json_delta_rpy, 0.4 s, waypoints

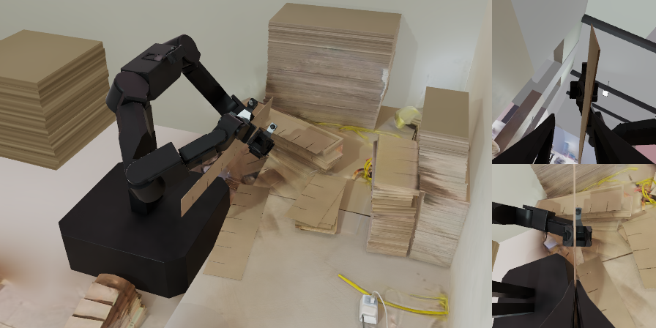R 399 -116 391, -3 84 -54, 93 -18 -33, 1. L 408 40 277, 25 -58 78, -90 15 40, 39. Camera 908 -1529 1274, -28 78 -56, 94 34 0

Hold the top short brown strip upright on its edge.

{"right": {"position": {"x": 57.8, "y": -116.8, "z": -6.3}, "rotation": {"roll": -8.9, "pitch": -3.2, "yaw": -9.5}, "grip": 0.00}, "left": {"position": {"x": 25.1, "y": -45.5, "z": -72.2}, "rotation": {"roll": 2.7, "pitch": 26.8, "yaw": 11.3}, "grip": 0.40}}
